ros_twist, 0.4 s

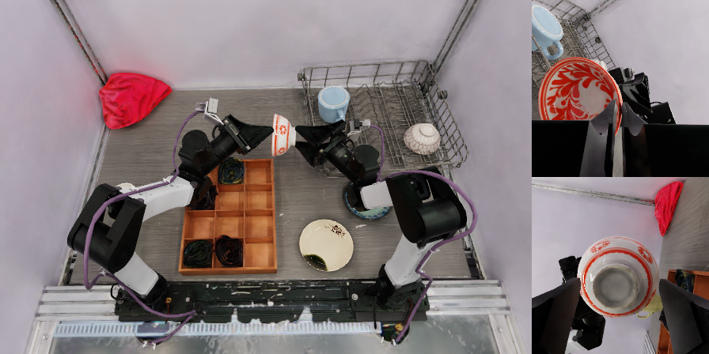R 386 -89 204, 76 65 9, 14 -3 -99, 80. L 368 3 264, 66 -74 11, -45 -28 85, 2. Camera -170 -5 965, 49 1 -87, -1 -100 -2

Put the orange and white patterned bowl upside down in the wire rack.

right_twist: {linear: {x: 0.001, y: 0.012, z: -0.001}, angular: {x: 0.00, y: 0.00, z: -0.01}}
right_gripper: {position: 0.080}
left_twist: {linear: {x: 0.000, y: 0.000, z: 0.000}, angular: {x: 0.00, y: 0.00, z: 0.00}}
left_gripper: {position: 0.000}
